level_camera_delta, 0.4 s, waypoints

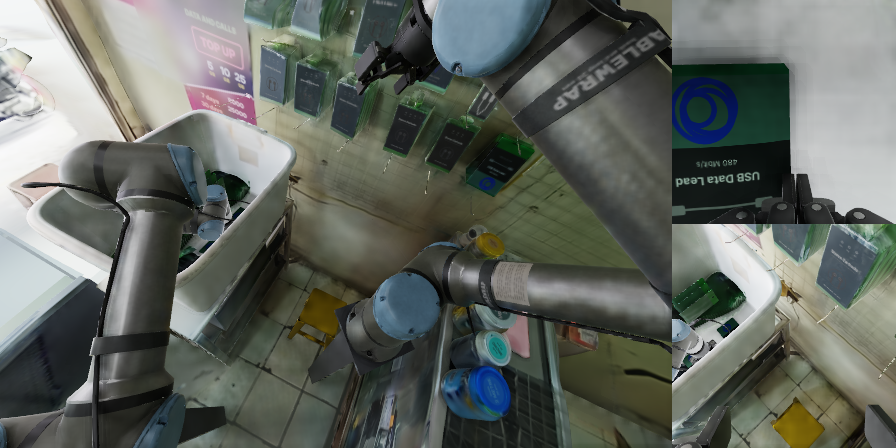R 129 227 515, -20 88 43, 92 2 40, 88. L -297 1016 590, 1 100 -1, 36 1 93, 4. Camera 663, 15 80 59, 98 -19 0

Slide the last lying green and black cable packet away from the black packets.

L497495496500500500501
